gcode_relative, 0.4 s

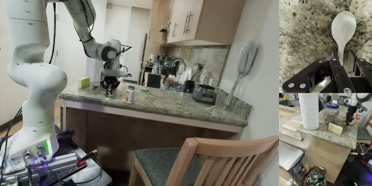R 458 120 14, 2 7 -100, -90 43 1, 24. Camera -197 -665 345, 75 60 -29, 65 -75 15

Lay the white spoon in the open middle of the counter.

G91 G1 X0.0 Y0.2 Z0.4 A0.0 B0.1 C-0.2 S0.0
